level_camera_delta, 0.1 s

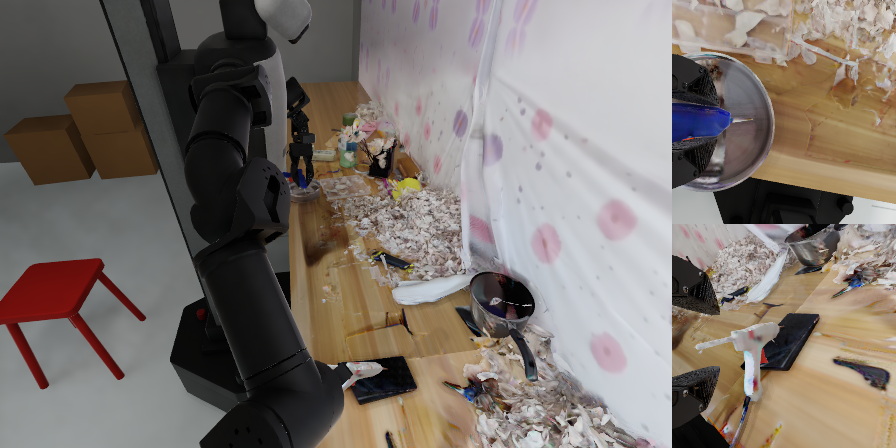R -4 603 312, 36 64 67, -68 68 -28, 53. L -133 698 1171, 2 95 -30, -93 -9 -34, 31. Camera 742, 0 61 79, 100 0 0

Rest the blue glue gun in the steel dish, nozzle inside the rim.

R500500500500500500501 L501503500500500500469
